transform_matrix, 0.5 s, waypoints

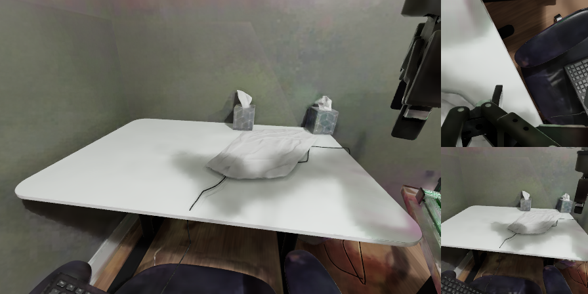R 278 136 315, -2 -15 -99, 8 99 -15, 89. Camera 351 456 390, 47 -77 -43, -85 -52 1
matrix: -0.997 0.075 -0.024 0.278 0.078 0.986 -0.148 0.136 0.012 -0.149 -0.989 0.315; gripper: 0.089

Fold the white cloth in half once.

matrix: -0.996 0.091 -0.026 0.319 0.093 0.987 -0.132 0.116 0.014 -0.134 -0.991 0.302; gripper: 0.045
